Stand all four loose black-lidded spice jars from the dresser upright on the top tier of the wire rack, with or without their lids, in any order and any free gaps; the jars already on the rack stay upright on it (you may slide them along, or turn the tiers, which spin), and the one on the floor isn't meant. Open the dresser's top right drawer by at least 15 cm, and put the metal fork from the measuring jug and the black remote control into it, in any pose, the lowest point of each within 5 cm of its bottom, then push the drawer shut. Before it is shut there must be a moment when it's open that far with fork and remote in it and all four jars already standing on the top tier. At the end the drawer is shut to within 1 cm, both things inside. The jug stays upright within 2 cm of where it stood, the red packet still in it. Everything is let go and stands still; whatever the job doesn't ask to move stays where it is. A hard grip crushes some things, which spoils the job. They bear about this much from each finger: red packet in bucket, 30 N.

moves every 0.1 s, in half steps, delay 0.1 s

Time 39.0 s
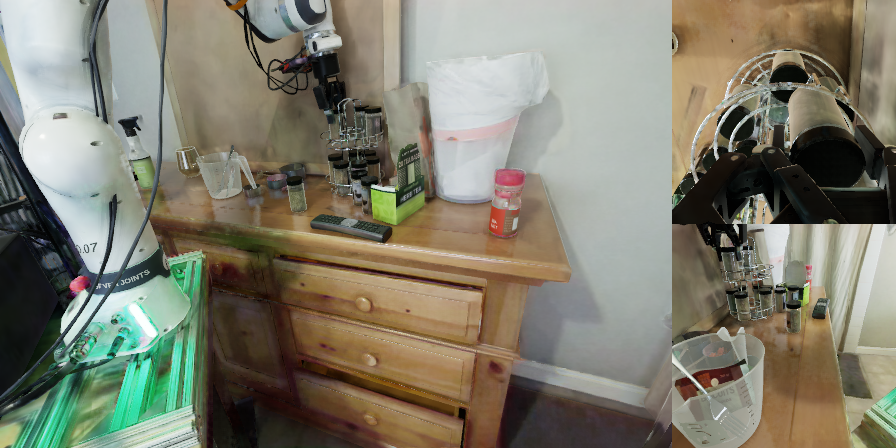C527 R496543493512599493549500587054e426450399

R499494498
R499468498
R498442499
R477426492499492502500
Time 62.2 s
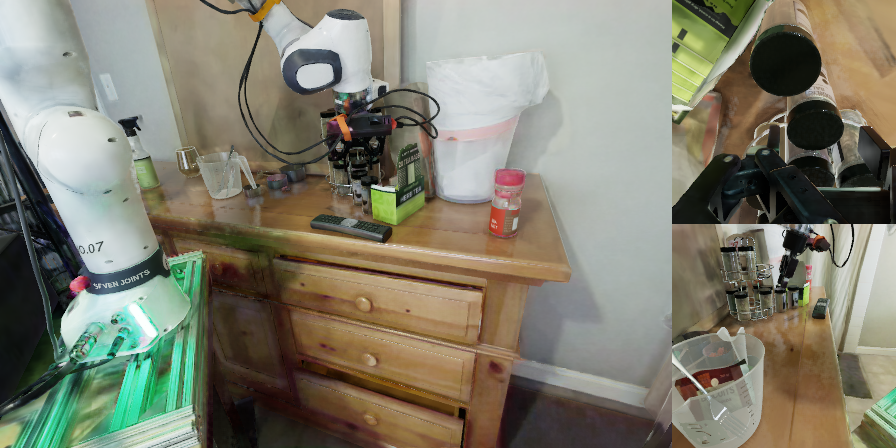C527 R507568453502593536400500506060e418444384

R504522509
R503522512
R503522512
R503518512
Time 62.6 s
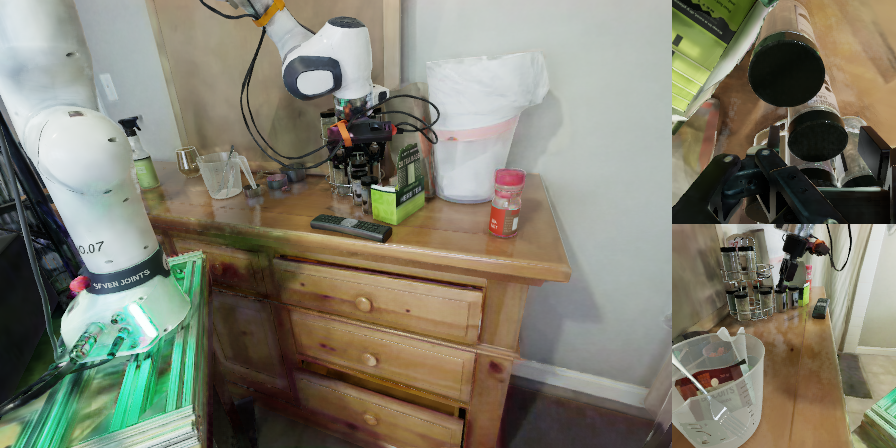C527 R507571453502593535400500506060e420444385

R503518512
R505518511
R504520509
R504522509
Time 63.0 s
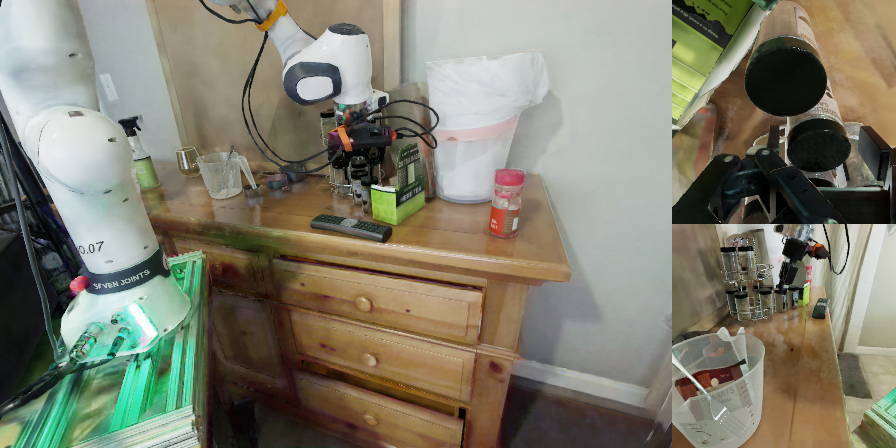C527 R507573453502594535400500506060e421445387

R504522509
R504520509
R504514509
R504508509
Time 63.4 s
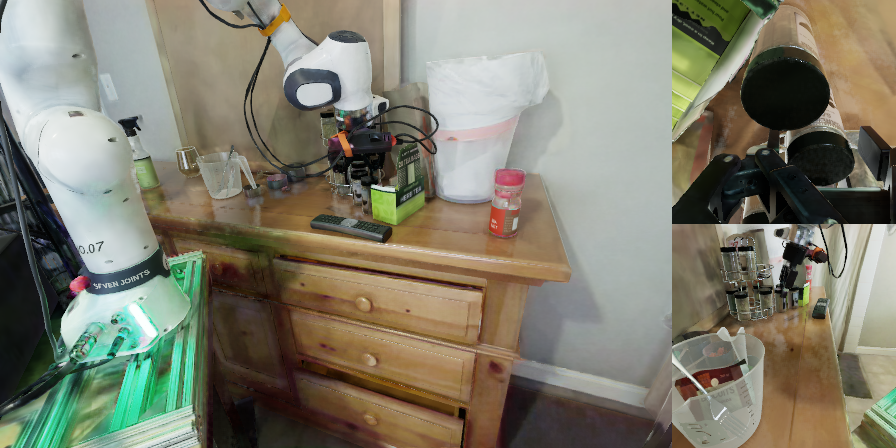C527 R507577453502594535400500506060e422446388

R504502509
R505500511
R506498509
R507500504
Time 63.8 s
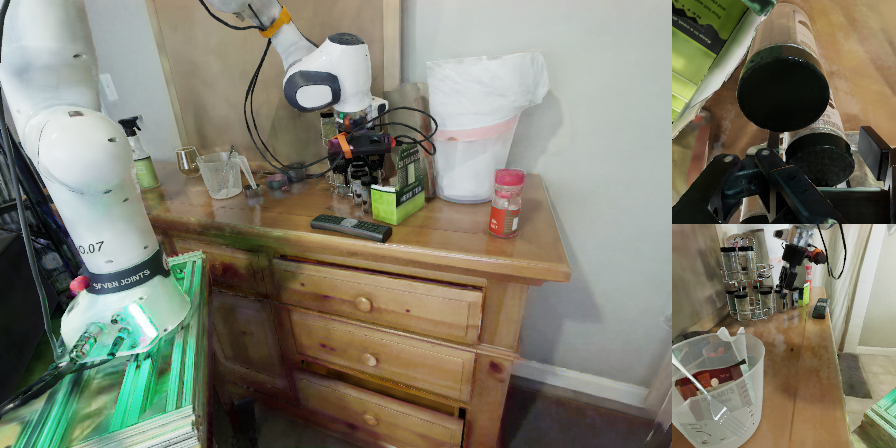C527 R507577454502594535400500506060e423446389

R506500500
R504502499
hold
hold
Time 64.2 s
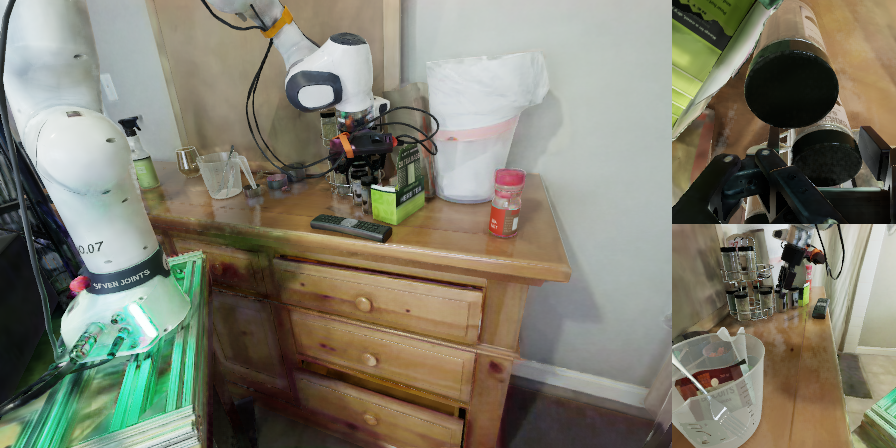C527 R508577455503593535400501506060e423446389

hold
hold
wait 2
R498498499501500502460
R498498499501500502460
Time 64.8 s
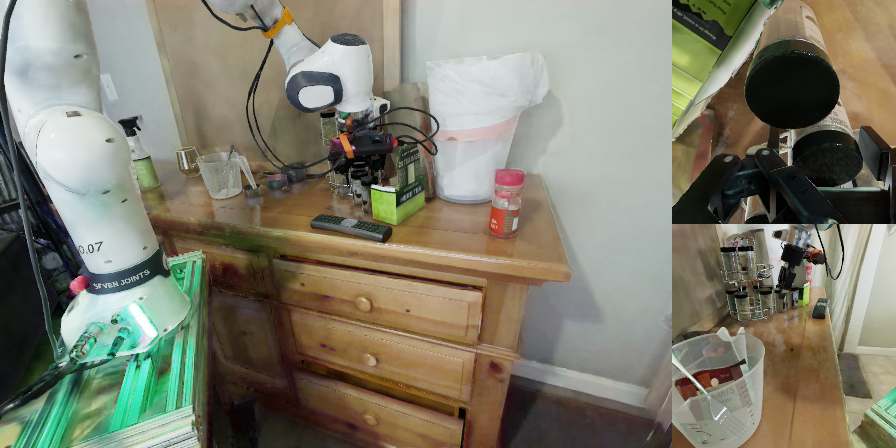C527 R508578455503593535400501506060e423446389

R498498499501500502460
R498498499501500502460
R498498499501500502460
R498498499501500502460
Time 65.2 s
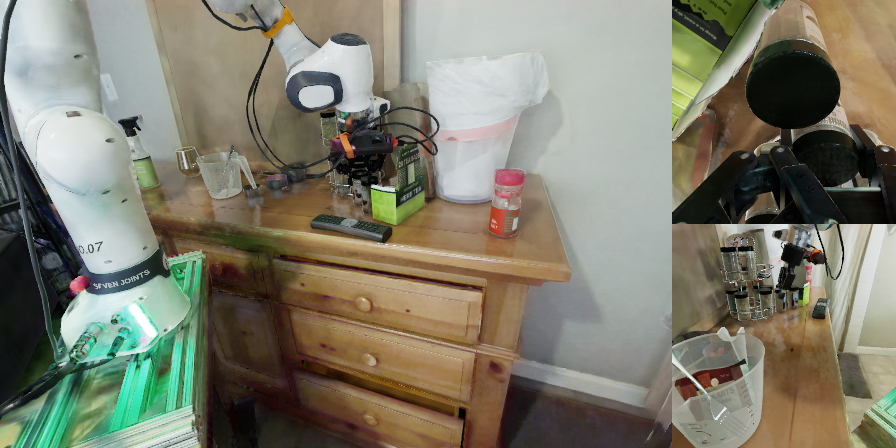C527 R508577455503593535400501506044e423446389

R498498499501500502460
hold
hold
hold
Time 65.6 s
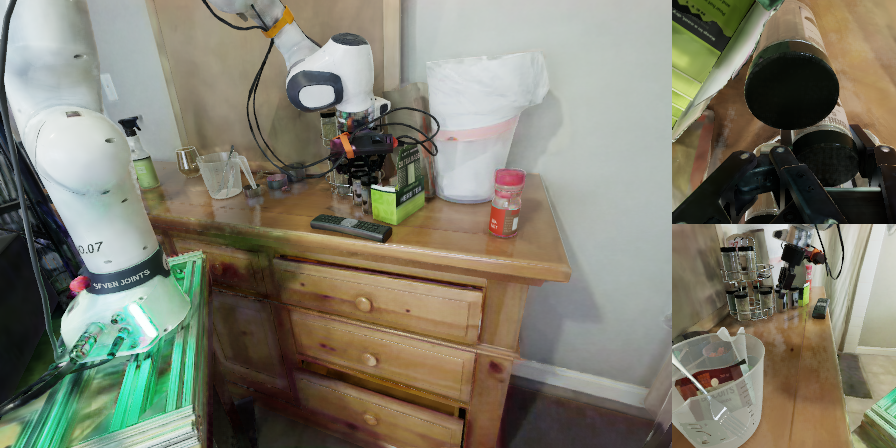C527 R508577455502593536400500506044e423446389

hold
R495472495
R489446490
R481404482
R475372476
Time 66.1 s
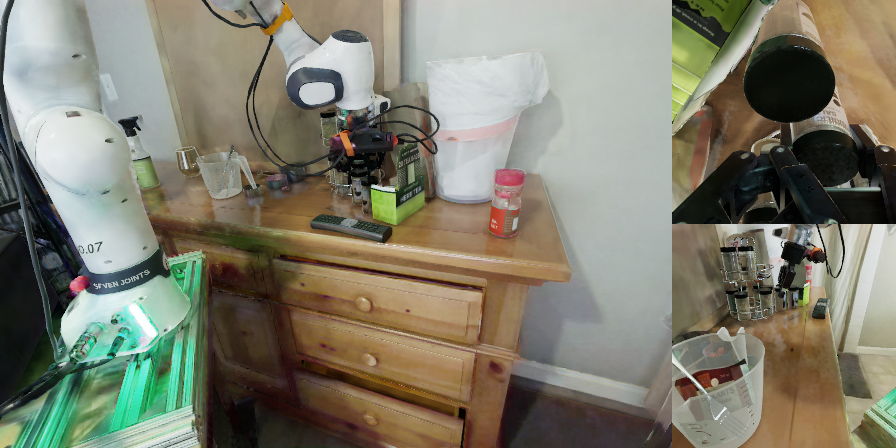C527 R507575455501593536400499505044e422445387

R470352473
R464346472498506499490
R463348477498510499490
R464354480498510499490
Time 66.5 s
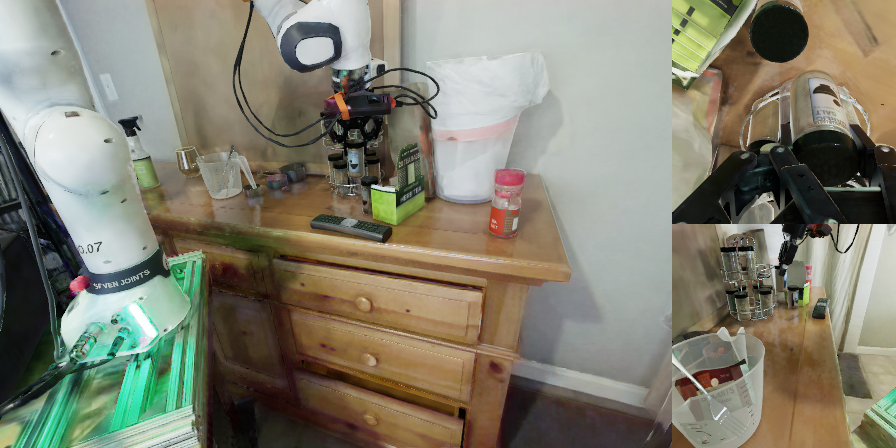C527 R505554453501593537400499505044e412442377

R468356488498512499490
R474358494495512497490
R475390523495514497490
R476424550495514497490
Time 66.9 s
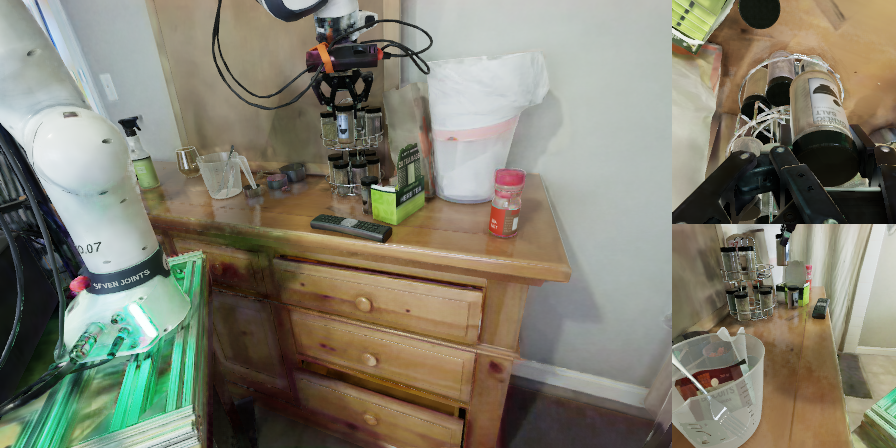C527 R501534452502593538400498508044e402440368

R480458559493514498490
R488494563493512498490
R494512557494512500490
R502522553494510500490
